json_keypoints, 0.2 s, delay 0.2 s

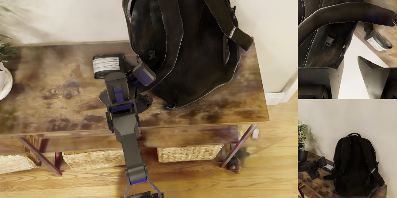R 415 4 500, 86 -18 -48, -19 76 -62, 28. Camera -124 -3 1530, 40 -4 -92, -10 -100 0
{"arm": {"points": [311.8, 25.8, 557.2, 419.2, -14.3, 514.6, 410.3, 21.9, 484.8]}}

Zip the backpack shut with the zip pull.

{"arm": {"points": [319.1, 24.6, 547.8, 424.4, -20.3, 504.3, 420.5, 20.8, 479.3]}}
